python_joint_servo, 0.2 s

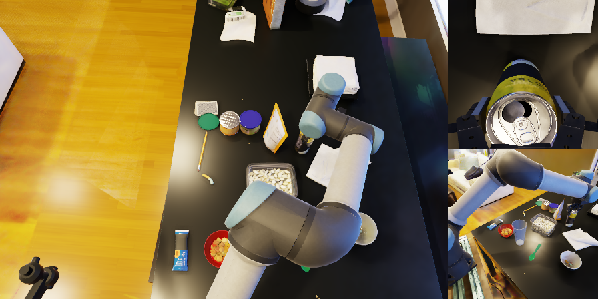R joints -208 -37 56 -109 -90 92, 775 -267 124, 0 0 -100, -87 50 0, 54. Camera 199 46 1116, 46 0 -89, 0 -100 0
arm.servo_j([-3.638, -0.638, 0.979, -1.906, -1.573, 1.598])
arm.gripper.move(0.054)

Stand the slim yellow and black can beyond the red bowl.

arm.servo_j([-3.638, -0.649, 0.971, -1.889, -1.573, 1.598])
